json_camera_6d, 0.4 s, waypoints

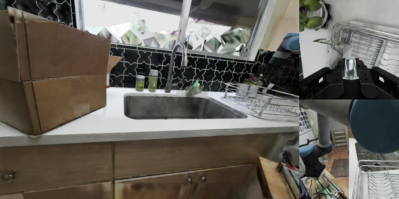R 871 -156 902, -14 85 51, 23 52 -82, 20. Camera 511, 10 -94 -33
{"arm": {"position": [0.871, -0.156, 0.902], "rotation": [0.964, -0.006, 0.267, 0.231, 0.524, -0.820], "gripper": 0.020}}

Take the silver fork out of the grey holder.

{"arm": {"position": [0.867, -0.063, 0.886], "rotation": [0.972, 0.223, 0.075, -0.002, 0.326, -0.945], "gripper": 0.000}}
